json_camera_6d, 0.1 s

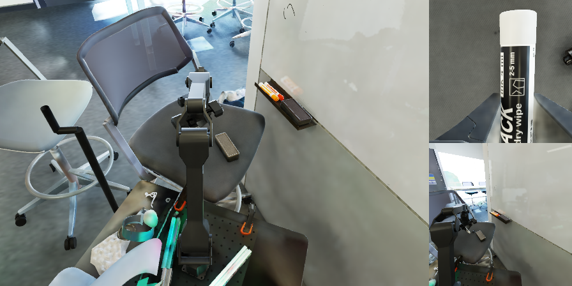R -68 -59 1014, -14 52 85, 83 -40 38, 13. Camera 751, 0 -69 -72
{"arm": {"position": [-0.068, -0.059, 1.014], "rotation": [-0.540, -0.756, 0.370, 0.830, -0.405, 0.384], "gripper": 0.013}}

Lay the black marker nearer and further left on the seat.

{"arm": {"position": [-0.074, -0.067, 1.001], "rotation": [-0.540, -0.757, 0.368, 0.830, -0.406, 0.382], "gripper": 0.000}}
